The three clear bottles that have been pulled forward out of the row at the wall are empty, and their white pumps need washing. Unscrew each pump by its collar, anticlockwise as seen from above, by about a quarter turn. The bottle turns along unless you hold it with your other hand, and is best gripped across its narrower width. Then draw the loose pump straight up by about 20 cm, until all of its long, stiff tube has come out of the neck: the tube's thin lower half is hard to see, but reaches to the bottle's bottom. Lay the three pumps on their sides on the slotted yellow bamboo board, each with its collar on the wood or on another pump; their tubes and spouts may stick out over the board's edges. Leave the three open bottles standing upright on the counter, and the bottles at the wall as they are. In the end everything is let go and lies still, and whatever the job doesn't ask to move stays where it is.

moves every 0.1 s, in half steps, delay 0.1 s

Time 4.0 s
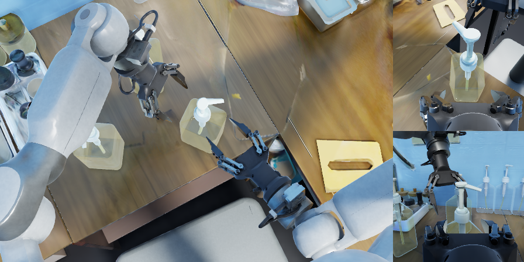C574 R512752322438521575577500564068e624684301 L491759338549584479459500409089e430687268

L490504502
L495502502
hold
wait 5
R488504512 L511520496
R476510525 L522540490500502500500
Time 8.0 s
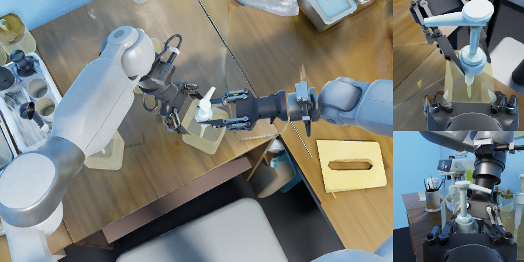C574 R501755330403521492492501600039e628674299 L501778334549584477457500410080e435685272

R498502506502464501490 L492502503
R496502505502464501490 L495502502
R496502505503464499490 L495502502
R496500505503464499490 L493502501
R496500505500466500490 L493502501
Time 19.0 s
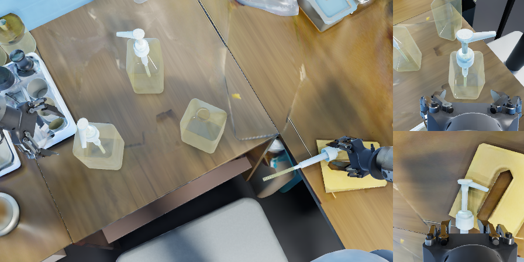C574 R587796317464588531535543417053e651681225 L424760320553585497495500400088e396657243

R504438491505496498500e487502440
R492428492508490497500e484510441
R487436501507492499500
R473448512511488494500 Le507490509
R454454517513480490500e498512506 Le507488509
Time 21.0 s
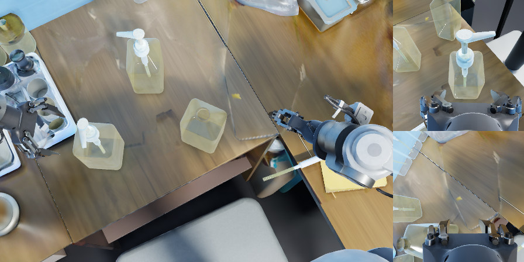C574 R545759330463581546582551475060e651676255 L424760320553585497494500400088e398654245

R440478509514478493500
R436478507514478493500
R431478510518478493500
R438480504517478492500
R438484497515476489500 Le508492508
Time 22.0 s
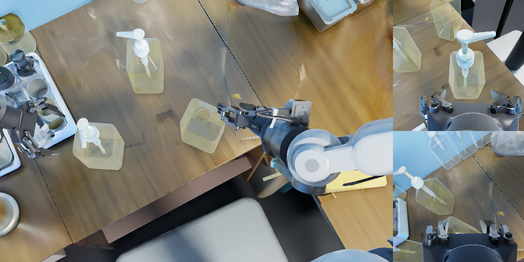C574 R516749335457571556589542516063e628651299 L424760320553585497494500400088e399653245

R433490484516480494500
R429492483518480493500e418502560 L501500503
R428492480518480494500e425514553
R428500476515482496500
R424502474517482496500
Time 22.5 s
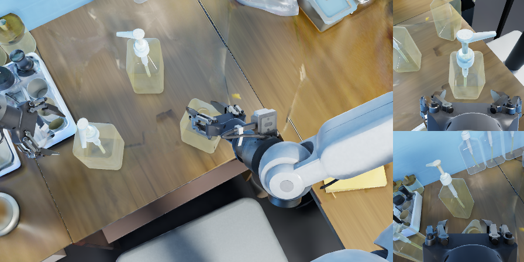C574 R500746333451564560587534536063e609649314 L425760320553585497494500400088e399653246

R419502470518480494500e415534542
R423506467518480494500e424550535
R423510467516482498500
R424512465514482497500
R448508474510488498500e460544513
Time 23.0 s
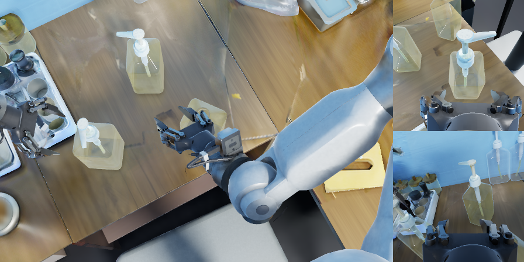C574 R482746328444555562582523553063e588655323 L425760320553585497494500400088e399653246

R448506474512488498500e466560509
R443512471513490499500
R428514465514486497500
R449510472510488498500e460548502
R451506472512490498500e468558499
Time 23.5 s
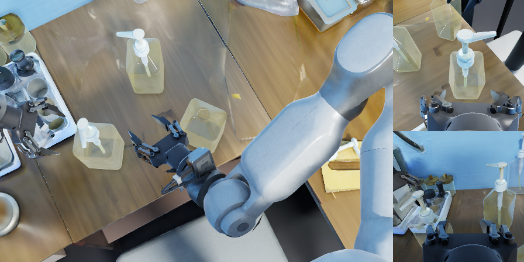C574 R466747322438548562575513565063e571666326 L425760320553585497494500400088e399652246

R449512472512492498500 Le506494507
R441512464512490498500 Le506494507
R450508470511490500500e455546494
R470506478506494501500e488542493
R483510484504498500500
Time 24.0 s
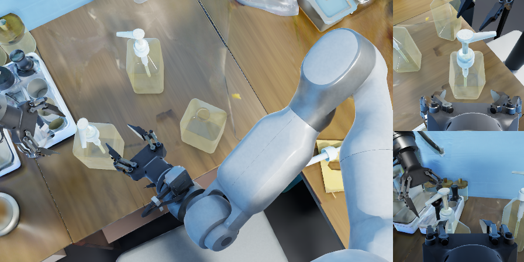C574 R457748317435542563571506570063e563675325 L425760320553585497494500400088e399652246

R479506482504496500500
R476506481504496500500
R480504485504496500500e490530493
R482504486504496500500e497532492
R489506491503498499500
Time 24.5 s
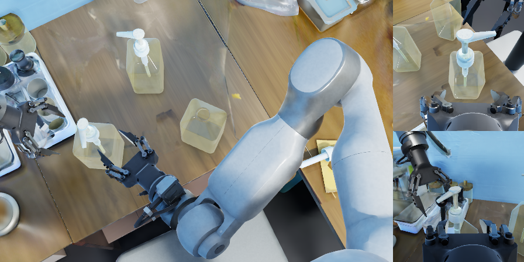C574 R452749314433539563569502572063e559681324 L424760320553585497494500400088e399652246

R487504490
R486502487504498500500
R488502488e499528493
R493504491e509524495
R499504497
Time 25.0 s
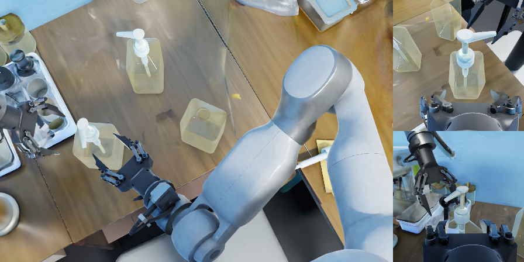C574 R449750312433537564568500573063e557685323 L425760320553585497494500400088e399652246

hold
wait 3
R487506510 L513520501
R476514520 L526538500
R469520532 L535556493
R464522534e501520494 L541564491
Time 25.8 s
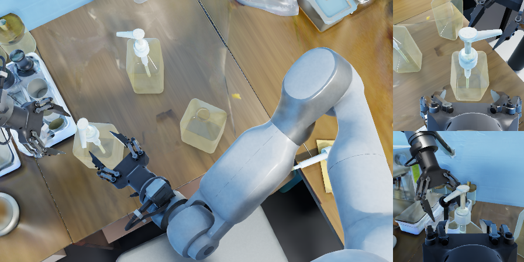C574 R445753316432538563568500573063e557687322 L428766321553585498494501400088e400654248

R475514524e505522493 L530544491
R480516522 L526538489
R475516524 L524544495
R480512522500500500493 L524540491e504530506
R489508511500500500493 L515524491e500524500
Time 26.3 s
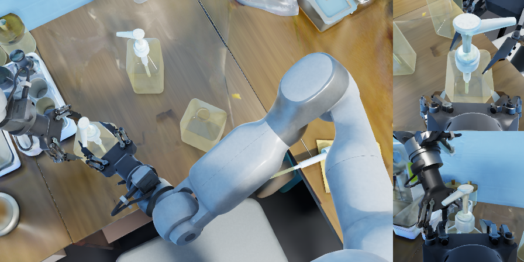C574 R439756321432537563568500573062e557690321 L435776320553585497494501400088e402659251

R497504503500500500461e504512495 L507506499498502499477
R498502499498500499464e506512496 L503502497498502499477
R500502500498502499475 L500502500500500500483
R501502498500500500484 L501502498500500500483
R501502498500500500484 L503502499500500500483
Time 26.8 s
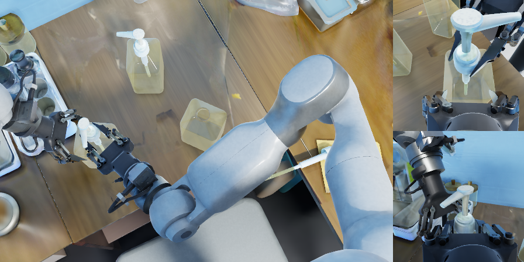C574 R438756322432537564568500573039e558691321 L436778320553585496493500400083e402661251

R501502498500500500484 L503502499
R499502497500492500490 L501502498
R499502497500484500490 L501500498
R502502496500474500490 L503500499
R502500496500470500490
R503500497501466498490
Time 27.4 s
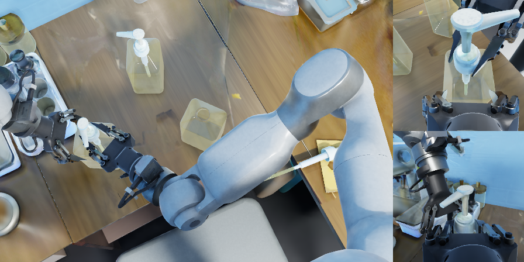C574 R437756322424537554558500581039e564687322 L435778320552585496493500400083e402661251

R503500497501462498490
R503500497501462498490
R504500500501462498490
R504500500500462500490
R504500500502462501490
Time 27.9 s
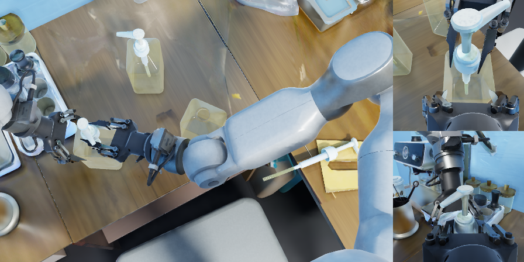C574 R437756321411537525528501596039e577677324 L435778320552585496493500400083e402661251

R504500502503462499490
R502500501503464499490
R501498503503464499490
R501498503501462498490
R501500503502462501490
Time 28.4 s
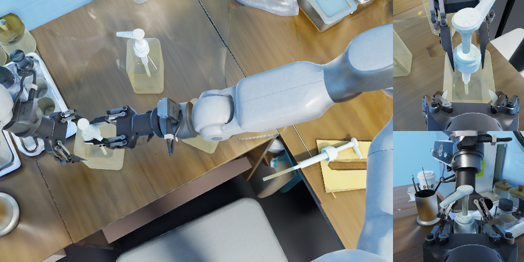C574 R437756319408538493493501600039e580671325 L436778320553585496493500400083e402661251

R498498504502464501490
R498500504502464501490
R497498503502464501490
R496500505502464501490 L496500500
R496500505503464499490 L496500500
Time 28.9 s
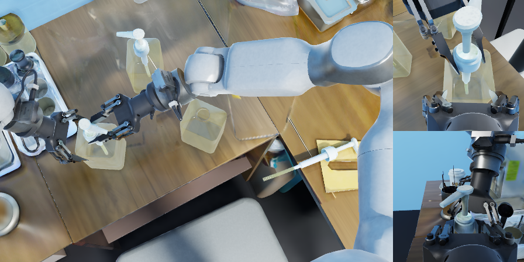C574 R438756318415537461459501591039e572671326 L437778320553585496493500400083e402661251

R496502505503464499490 L496500500
R494502504502466501490 L496500500
R494504504500474500490
R494504504501482498490
R494492504503492499490
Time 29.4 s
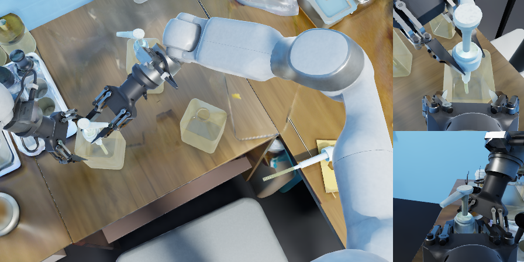C574 R439755317431537438434501575039e559676325 L436778320553585496493500400083e402661251

R496480505
R498452506500506500490
R498430506500512500490
R501436503501510503490
R503436503501514503490e559458504
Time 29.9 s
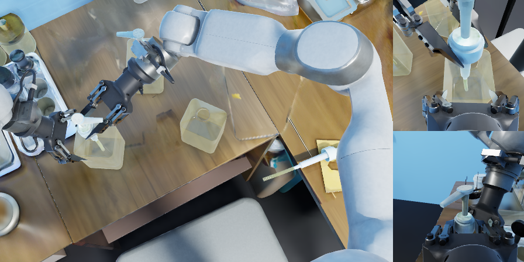C574 R437746318429538441436501577039e561670326 L436778320553585496493500400083e402661251

R503432503500522500490
R502418501502524501490
R504442500502514501490
R504442500499514502490
R500434504500522500490
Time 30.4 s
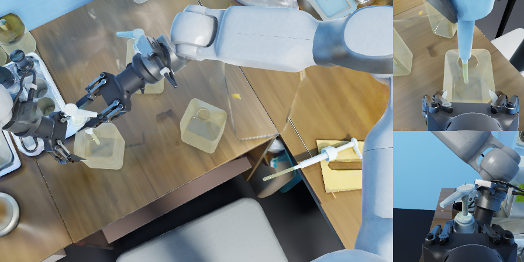C574 R437732319420538454450501587039e575659326 L436778320553585496493500400083e402661251

R503418499501524503490
R503440497501514503490
R503446497500514500490
R500444504500520500490
R499436497501516503490
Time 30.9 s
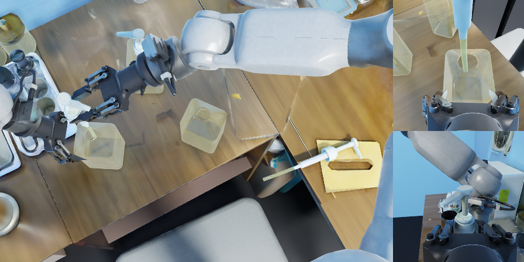C574 R437718319413538469467501594039e586652324 L436778320553585496493500400083e402661251

R501450498501512503490
R501462498502510501490
R503470499500510500490
R501472498500510500490
R500476500500510500490
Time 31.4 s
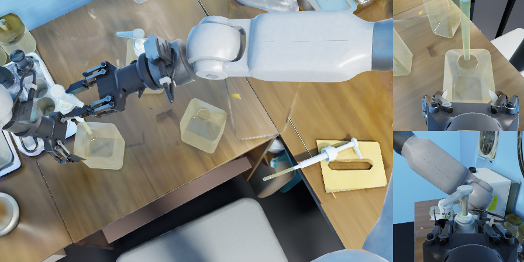C574 R437708320410538479478501597039e592647321 L436778320553585496493500400083e402661251

R499478497501508503490
R501480498501506503490
R501482498500506500490
R499480502500508500490
R498484499
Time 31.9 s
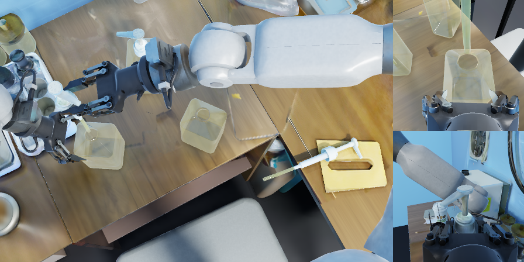C574 R437704320408538487486501599039e594646320 L436778320553585496493500400083e402661251

R501492498
hold
hold
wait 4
R515504506494506498490 L500500500500500500514
R530510511490512498490 L500500500500500500507
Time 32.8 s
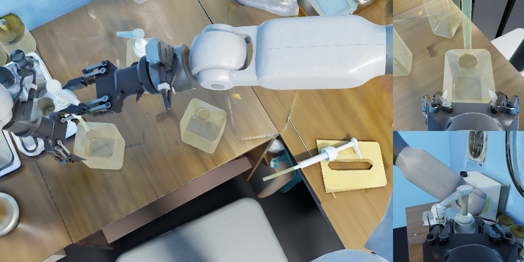C574 R438703320408538488488502599039e597646319 L436778320553585496493500400083e402661251

R550516519486518498490 L493488501500500500505
R564524523480520496490 L484478502
R545518517486514496490 L487480505
R546516520486516496490 L478468506
R557520520482520497490 L469450506
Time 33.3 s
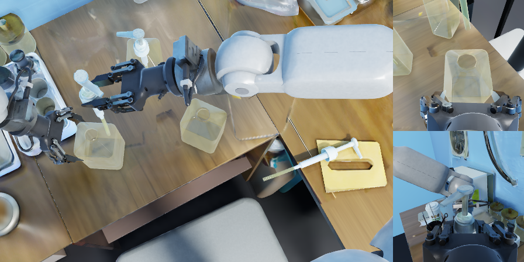C574 R449707324408539496503515599039e607648315 L434774319553585495492499400088e401659249

R554520521484518497490 L467450510
R556520522484518497490 L477456512503494499500
R562522522482522497490 L485456509503490499500
R554520521484518497490 L490462509503492499500
R555520519484518497490 L501464509503492497500e484492476
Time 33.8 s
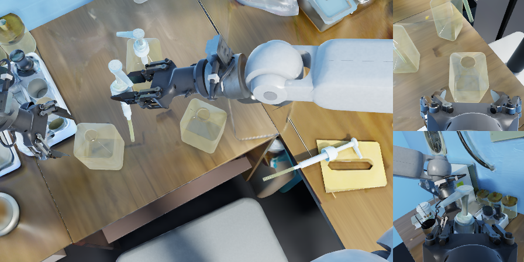C574 R462711329409542505518529594039e618651309 L429764320553585498496500400088e399654246

R564522523482522497490 L505466509504488495500e481492472
R555520519484518497490 L503468508504488495500
R555520519483518499490 L509472510503488497500
R562522522481522498490 L512470512504484495500
R557522520486520498490 L511474511504486495500
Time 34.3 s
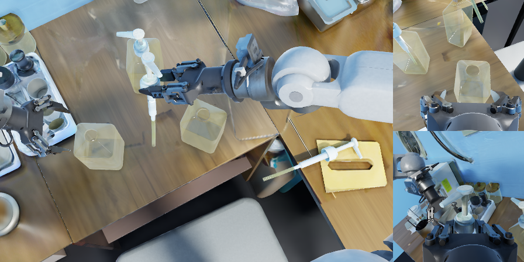C574 R476716334412545513534542584039e628655300 L430756322556583505506502400088e396651241

R557520520486520498490 L511478511504486495500
R563524520481522498490 L518476514504484495500
R555520519483520499490 L515478511504486495500
R558520518485520500490 L517482512504486495500
R564524519483520499490 L516484513505484493500
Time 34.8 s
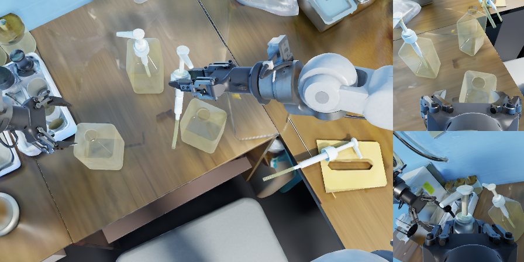C574 R490722339416549522549553570039e637659290 L434752325558580515520504402088e393649235

R559524519483520499490 L517486512504486495500e488506477
R559522521485520500490 L517490512504486495500
R564524519483522499490 L522492516505484493500
R558524516483520499490 L519494512504484495500
R558522516485520500490 L519496512504484495500
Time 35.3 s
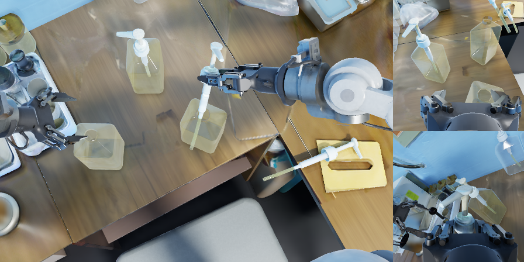C574 R505727343421554529560561551039e644663279 L438749328558577526533506406088e390650231

R566526519483522499490 L520498515505484493500
R560524517485520500490 L518500514504486495500
R561526520487520501490 L517504512504484495500
R566530519485522500490 L519502517505482493500
R564528519485522500490 L517506512504484495500
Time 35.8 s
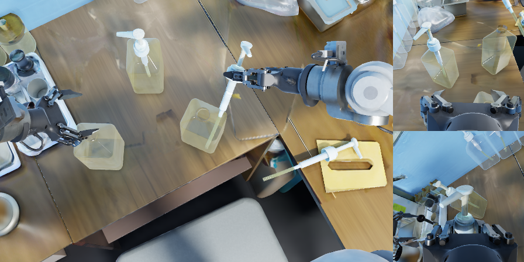C574 R522734347427559535568567529039e649667268 L443750332557572539549508413088e389652227

R563526516484522502490 L518506514504484495500
R567530516482522501490 L518508514504482495500
R564530514485522500490 L517508512504484495500
R564530512487522501490 L517508512504484495500e493524491
R568532509484522502490 L515510515504482495500
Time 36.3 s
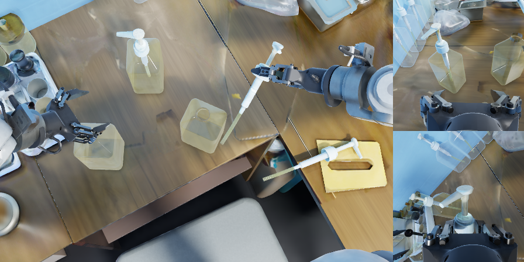C574 R536741350433563539570571506039e651669259 L447752336553569550561510422088e388655226

R566532509484522502490 L518510514504484495500
R565532506487522501490 L516510513504484495500
R567534500484522502490 L515510515504482495500
R565534500484522502490 L514510513502484496500
R564534493484522502490 L514510513502484496500
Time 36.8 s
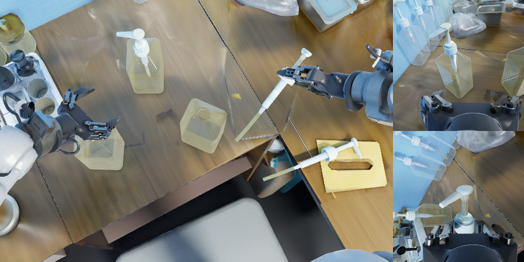C574 R551748351439567542568571485039e653671251 L451755339548565559572509431088e387660225

R565536484484522502490 L515510515504482495500
R564534484486520503490 L517512512504484495500
R560536476486522503490 L517510512503484497500
R558538466484522502490 L517508516503482497500
R551538461484520502490 L519510512502484494500e503532503
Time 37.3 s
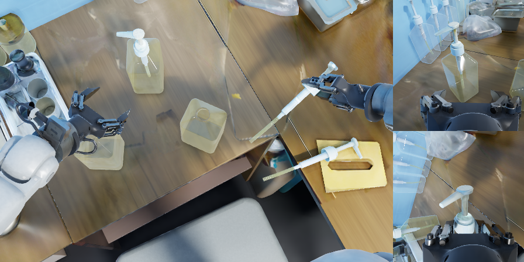C574 R567757346446572543561569462039e653671240 L455757343539561569583509445088e388665226

R549538458483520504490 L517510512502484494500e503534503
R546540452483520504490 L512510514502482496500
R545538452483520504490e495514446 L513508514502484496500
R540538447483520504490e492518442 L516508513503484497500
R537536448483522504490 L513508514503482497500
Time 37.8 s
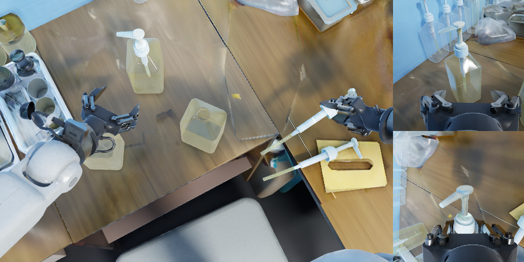C574 R577765336450576542552564444039e653672229 L458760346531559575590507457088e389671229

R536538446483522504490 L517510512502482494500
R535540443483520504490 L513508514502482494500
R534544441482520506490e485520444 L514508513502482496500
R534544441482520506490e480530439 L515506515503482497500
R533544449484520506490 L516506513503482497500e516538513
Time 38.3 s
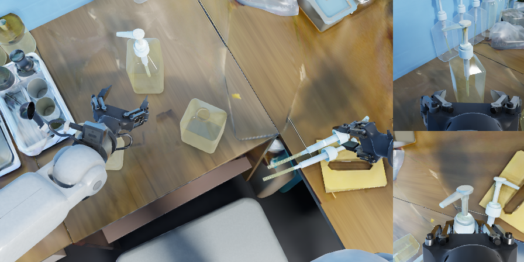C574 R585774323455580538538556427039e650674217 L462762350520556580596504473088e392678233

R532546451485520504490 L514508513502482496500e516538513
R531550448483520504490e479526456 L514508513502482494500
R520534463488512503490e478536460 L507504509502488496500
R513530480492510503490 L503506508501488498500
R513536484492508503490 L499504513503486499500
